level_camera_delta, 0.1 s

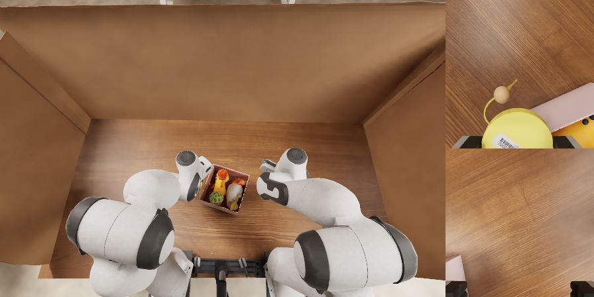R 246 1047 326, 0 100 0, 86 1 -50, 77. L -130 1078 317, 3 100 -5, 69 1 72, 49. Camera 1223, -1 91 42, 100 1 0

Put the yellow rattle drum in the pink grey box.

R500500500500500500501 L533489503500492501456
